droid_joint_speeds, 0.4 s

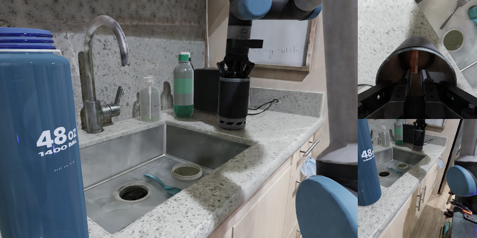R joints -231 -70 84 -109 -89 -191, 516 -414 305, 8 -6 -100, 64 77 0, 17. Camera 142 382 410, 59 -77 -26, -79 -61 0

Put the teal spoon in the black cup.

[0.01, -0.05, -0.27, 0.32, 0.00, 0.01, 0.80]
